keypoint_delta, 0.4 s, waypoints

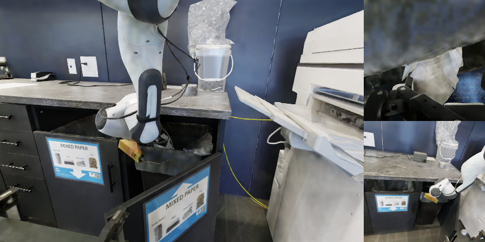R -93 354 788, 47 52 72, -76 -18 63, 88. Camera 162, 1 31 95, 100 -2 0

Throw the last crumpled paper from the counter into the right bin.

R499486489499501498497507498
